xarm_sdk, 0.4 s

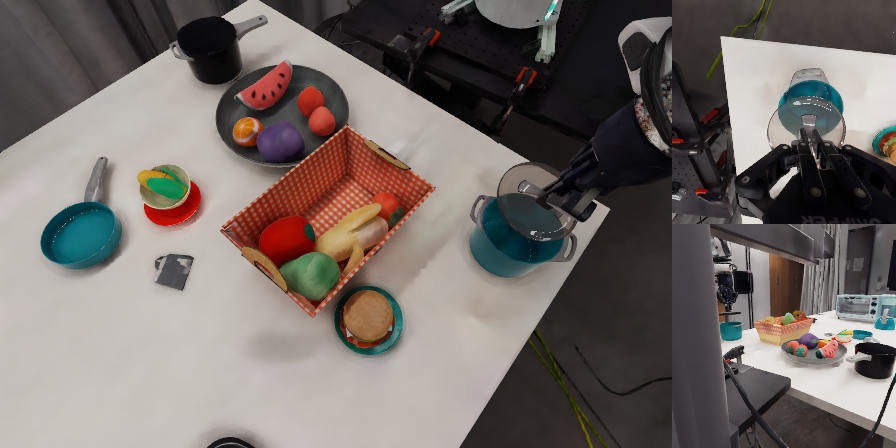R 461 208 154, -9 -16 -98, 100 -4 -8, 12. Camera 811 119 550, -37 -26 -89, -56 83 0
arm.set_servo_cartesian([461.3, 208.0, 153.7, -175.2, 9.4, 88.7])
arm.set_gripper_position(116)

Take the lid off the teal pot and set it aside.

arm.set_servo_cartesian([464.3, 208.1, 152.6, -175.1, 9.3, 88.5])
arm.set_gripper_position(0)
